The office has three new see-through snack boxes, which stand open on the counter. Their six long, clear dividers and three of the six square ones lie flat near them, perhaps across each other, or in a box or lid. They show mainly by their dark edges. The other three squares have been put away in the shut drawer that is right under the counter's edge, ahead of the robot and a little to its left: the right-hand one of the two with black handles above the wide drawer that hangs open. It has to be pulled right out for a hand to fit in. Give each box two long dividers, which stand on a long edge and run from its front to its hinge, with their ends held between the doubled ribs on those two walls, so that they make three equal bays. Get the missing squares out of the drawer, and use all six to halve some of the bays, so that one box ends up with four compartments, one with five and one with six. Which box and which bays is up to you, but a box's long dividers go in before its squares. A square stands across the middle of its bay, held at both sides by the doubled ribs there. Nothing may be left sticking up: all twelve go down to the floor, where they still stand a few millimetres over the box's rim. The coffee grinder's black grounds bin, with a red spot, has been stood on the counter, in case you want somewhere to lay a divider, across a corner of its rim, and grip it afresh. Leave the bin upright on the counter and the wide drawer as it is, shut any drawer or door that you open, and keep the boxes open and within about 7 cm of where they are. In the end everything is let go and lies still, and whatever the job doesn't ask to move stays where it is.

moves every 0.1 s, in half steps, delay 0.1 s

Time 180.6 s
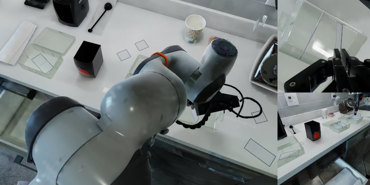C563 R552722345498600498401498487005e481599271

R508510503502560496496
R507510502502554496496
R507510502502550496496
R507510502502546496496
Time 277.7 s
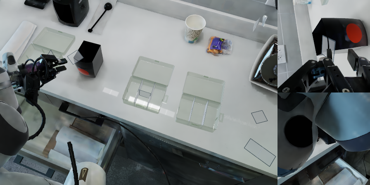C563 R431713387577529556478596480030e423610273

R496486525549502449500
R488474526536500466500
R489464523525500480500
R487458519520500490500
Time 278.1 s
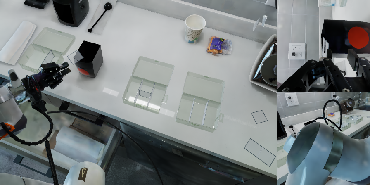C563 R431717389581505559498600494030e407621274

R490454516517502495500
R492456512514502498500
R494458511513502497500
R497468508510500499500
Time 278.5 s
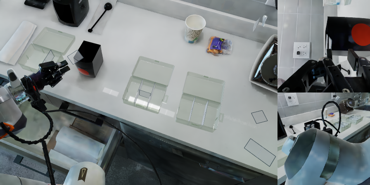C563 R430714390581501559500600498030e405623274

R498478504507500499500
R500488500
R500496497
R499500496
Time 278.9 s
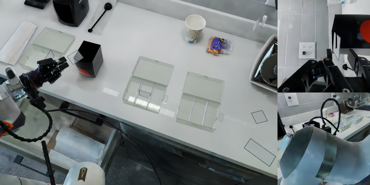C563 R430711391581499559500600502030e405623274

hold
hold
R503502497
R503502497
R503502497
R503502497
R503502497
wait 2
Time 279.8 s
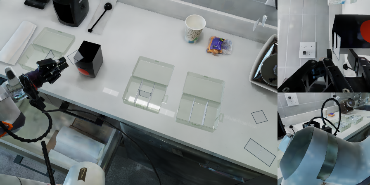C563 R430711391581499559500600502030e405623274

R510500505
R519500513
R524500519
R528502523
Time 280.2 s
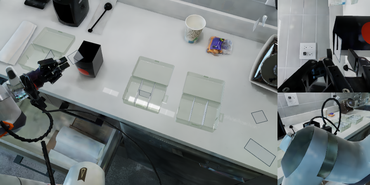C563 R432710391581498558502600502030e405623274

R524508524
R520512523
R511514519
R506514516
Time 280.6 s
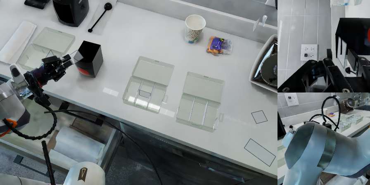C563 R436710393581497558502600502030e406623275

R501514513
R501512513
R501512513498498504470
R501510510498498504470
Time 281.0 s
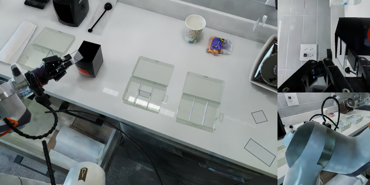C563 R436711394581498559501600502027e406623275

R501508507498500501473
R498504504498500501482
R497502503500500500491
R496500501
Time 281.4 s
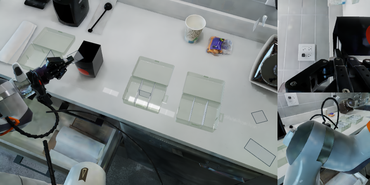C563 R436711395581499559500600501001e406623276

R496500501
R496500501
R496500501
hold
hold
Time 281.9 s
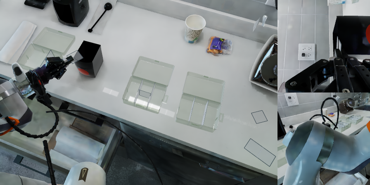C563 R436711395581499559500600501001e406623276

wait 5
R489482491
R480462483
R485436476494496505499
R495410470489494512499
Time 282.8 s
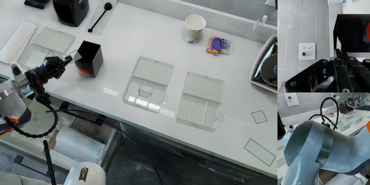C563 R434710395580499559500600502001e409620275

R535418461474482531499
R573438452463476546499
R579474447460476546499
R582504439452474558499
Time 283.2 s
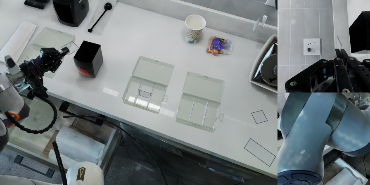C563 R439697395575508565493600496001e427608272

R551514442458476553499
R551516440454472559499
R535518448460474551499
R553522445451468556499
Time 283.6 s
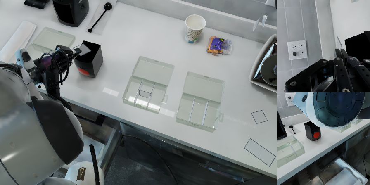C563 R448695391565533568474594479001e462599269

R566524442442462561499e825570412
R579528436436456567499e812604383
R581522432434452571499
R574526427433450572499
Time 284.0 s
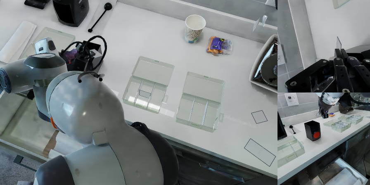C563 R464696387545565562457576451001e498605259

R560534426433446572499
R548550431430444569499
R542558439429444565499e618626479
R539562447433448557499e585600518
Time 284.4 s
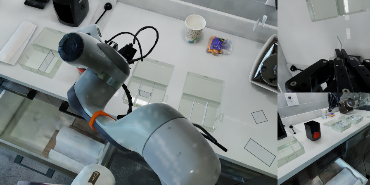C563 R480699378509591541450540423001e523622245

R534562454434450550499
R519562467447458536499
R504562478459466526499
R490562485472476514499
